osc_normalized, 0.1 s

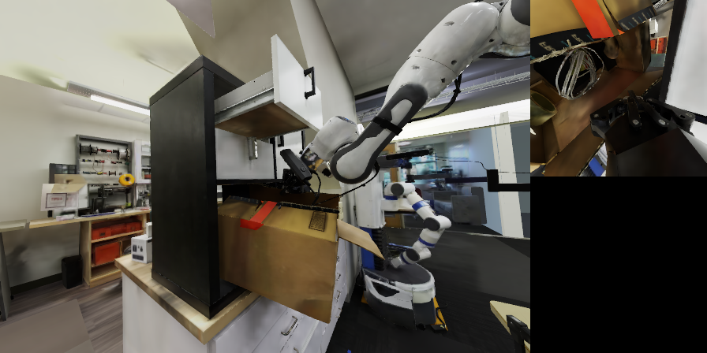R 714 -79 334, 76 -17 -63, 61 -16 78, 1. Camera 380 524 370, 57 -82 5, -82 -57 -5

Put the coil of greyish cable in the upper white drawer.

[0.011, 0.000, -0.013, 0.011, -0.005, -0.003, 1.00]
